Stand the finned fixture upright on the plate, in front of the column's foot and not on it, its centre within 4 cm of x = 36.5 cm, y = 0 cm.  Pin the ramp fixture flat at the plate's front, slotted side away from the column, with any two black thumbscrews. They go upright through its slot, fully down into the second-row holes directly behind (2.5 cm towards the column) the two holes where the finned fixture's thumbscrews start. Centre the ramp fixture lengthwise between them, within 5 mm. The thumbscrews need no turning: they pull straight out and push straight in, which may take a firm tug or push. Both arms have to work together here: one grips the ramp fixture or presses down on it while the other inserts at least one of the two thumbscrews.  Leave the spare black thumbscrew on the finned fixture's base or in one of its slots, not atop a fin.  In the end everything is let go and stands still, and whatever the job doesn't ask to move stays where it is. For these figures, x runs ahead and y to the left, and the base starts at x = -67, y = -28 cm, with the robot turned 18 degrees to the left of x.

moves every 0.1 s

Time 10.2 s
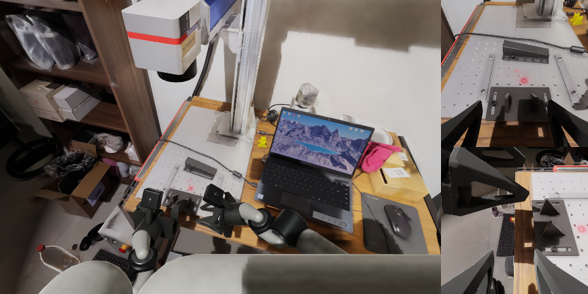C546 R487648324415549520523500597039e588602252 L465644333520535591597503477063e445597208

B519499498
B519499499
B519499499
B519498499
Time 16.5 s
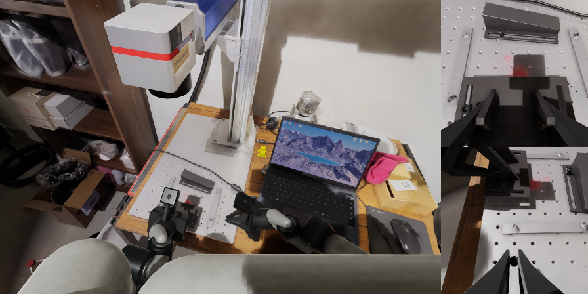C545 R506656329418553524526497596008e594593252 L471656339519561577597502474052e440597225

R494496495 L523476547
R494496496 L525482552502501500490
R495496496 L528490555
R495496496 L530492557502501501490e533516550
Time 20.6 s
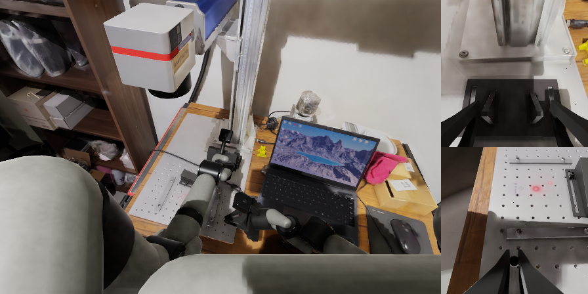C545 R505654329417551522525498597008e594593252 L509656396525559577595501469066e473599282

L492476477498503503492
L483484481496512509485
L480491486494520514489
L473497491492524516494
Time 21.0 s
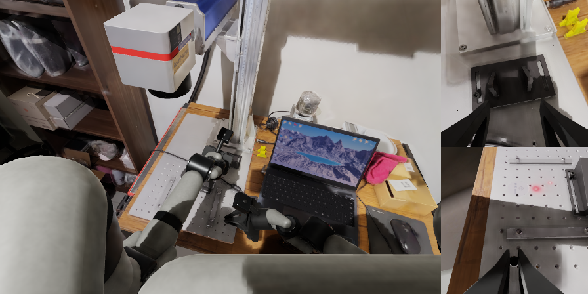C545 R505654329417551522525498597008e594593252 L505652388531566569588507454048e462600277

L472496495493524516500
L474497495494524517500
L474500494494524517500
L472501494493524517500
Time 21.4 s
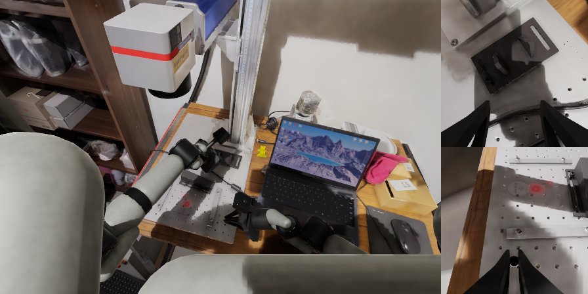C545 R505654329417551522525498597008e594593252 L497651385536579549564517425048e445589285

L471500495493523517500
L473497496494524516500
L475496496494524515500
L473497496494524516500
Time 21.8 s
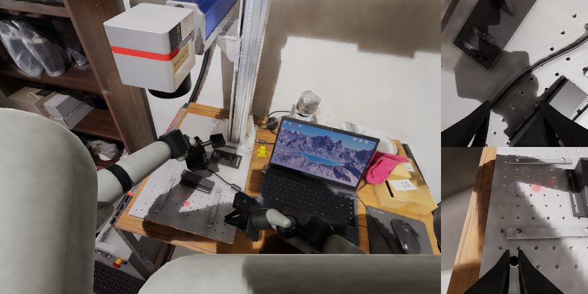C545 R505654329417551522525498597008e594593252 L486652381530592526526518405048e437574293

L473498496494524516500
L475497495493524516500
L475498494493524516500
L478497495494523515500
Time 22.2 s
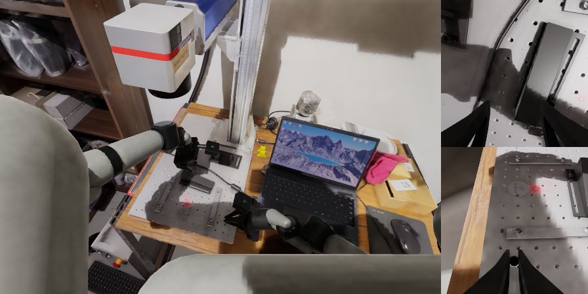C545 R505654329417551522525498597008e594593252 L478652378517598510493512401048e436565297

L480498495494523515500
L485498496495518512500
L489498498496514508500
L497498500498508504500
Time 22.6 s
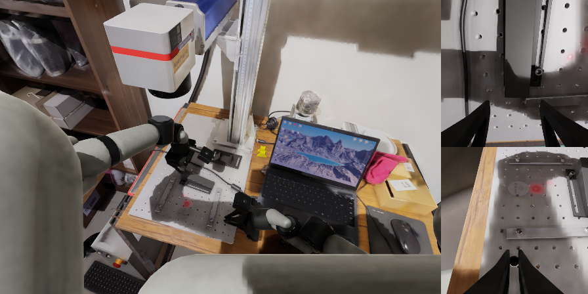C545 R505654329417551522525498597008e594593252 L470652376502600500466501406048e437560300

L499499500499502502500
hold
hold
hold
L499509500500501501500
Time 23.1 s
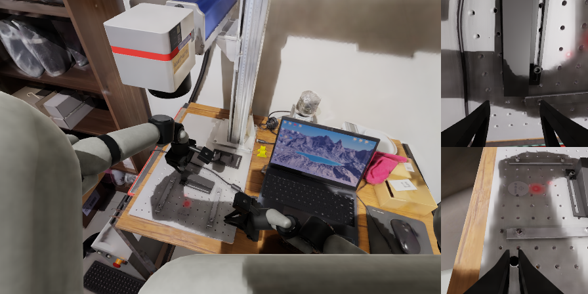C545 R505654329417551522525498597008e594593252 L470652376500600499465500406048e438560301

L498515500
L499516500
L502514499
L502510501
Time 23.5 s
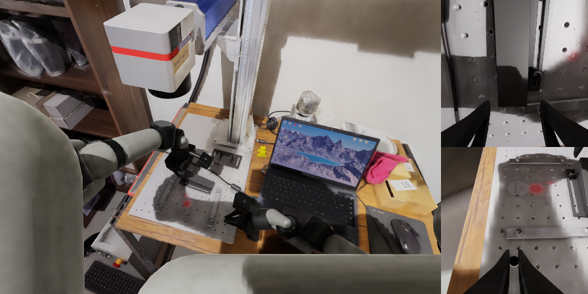C545 R505654329417551522525498597008e594593252 L469657375499600499465498406048e440562301

L502509501
L501508501
L502507501
L501507501
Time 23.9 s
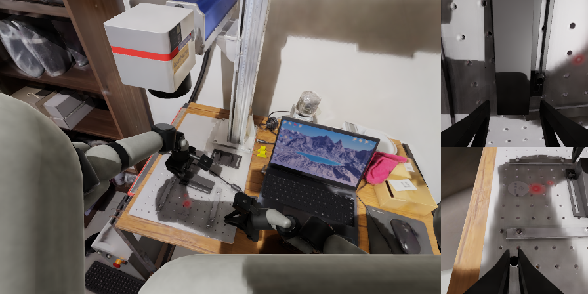C545 R505654329417551522525498597008e594593252 L468660375499600499465499406048e442564302

L502505501
L502506500
L501505501
L501504501501501500491
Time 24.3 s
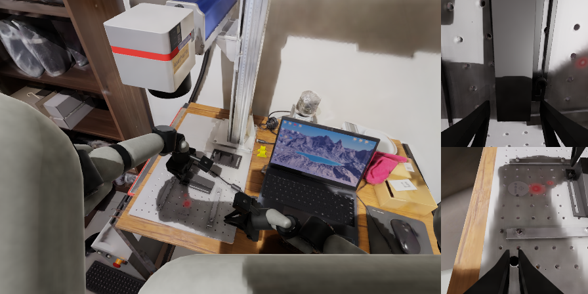C545 R505654329417551522525498597008e594593252 L469662375499600499465499406048e443564302

L501502501500501500491
L502501501500501500482
L501500501501501500482
L501500501501500499483
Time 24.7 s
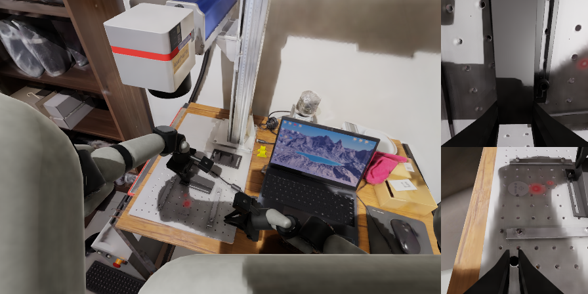C545 R505654329417551522525498597008e594593252 L469662375499600499464499407029e443565302

L500500501500500499487
L501501500500500500491
L500501500500500500491
L499500500500500500491
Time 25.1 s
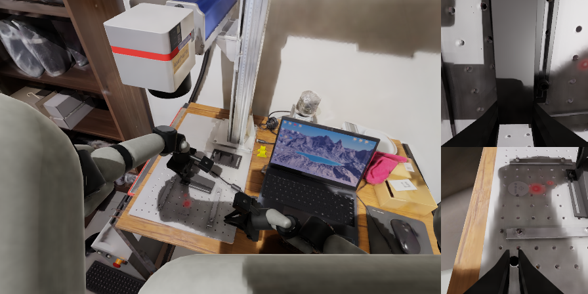C545 R505654329417551522525498597008e594593252 L469662375500600499464499407029e443565302

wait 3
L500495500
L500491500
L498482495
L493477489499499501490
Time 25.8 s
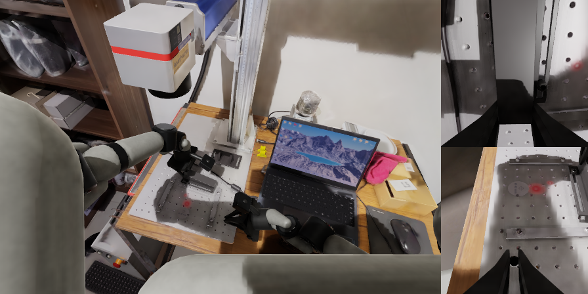C545 R505654329417551522525498597008e594593252 L471658374501600499463500407023e439563300

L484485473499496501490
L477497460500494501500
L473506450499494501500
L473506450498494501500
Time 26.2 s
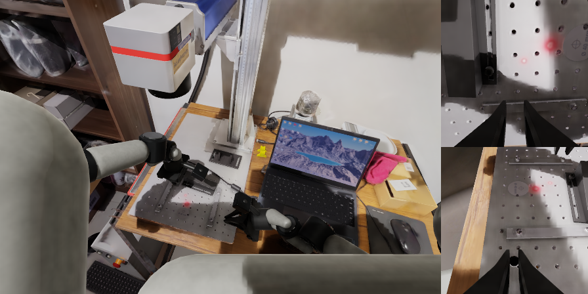C545 R505654329417551522525498597008e594593252 L464655359500600499469499405017e428557293

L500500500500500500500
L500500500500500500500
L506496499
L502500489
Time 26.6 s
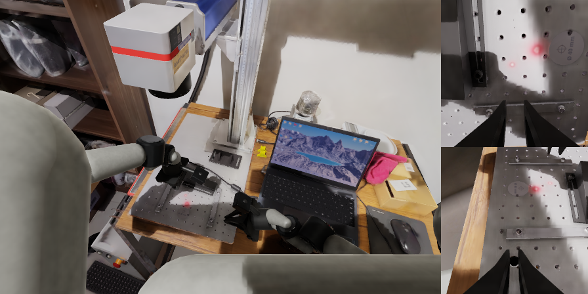C545 R505654329417551522525498597008e594593252 L465655357501600500469500405017e426556291

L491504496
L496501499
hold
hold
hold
